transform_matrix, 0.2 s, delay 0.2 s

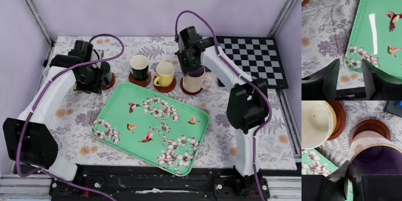R 444 -115 127, 43 16 -89, 34 -94 -1, 6. L 325 246 172, 40 -8 -91, -18 -98 0, 36. Camera -176 4 948, 51 3 -86, 1 -100 -2
right matrix: 0.836 0.340 0.431 0.444 0.298 -0.940 0.164 -0.115 0.461 -0.009 -0.887 0.127; gripper: 0.006
left matrix: 0.900 -0.178 0.397 0.325 -0.161 -0.984 -0.076 0.246 0.405 0.004 -0.914 0.172; gripper: 0.036

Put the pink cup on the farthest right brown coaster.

right matrix: 0.825 0.357 0.438 0.451 0.307 -0.934 0.184 -0.116 0.475 -0.017 -0.880 0.119; gripper: 0.000
left matrix: 0.900 -0.178 0.397 0.325 -0.161 -0.984 -0.076 0.246 0.404 0.005 -0.915 0.172
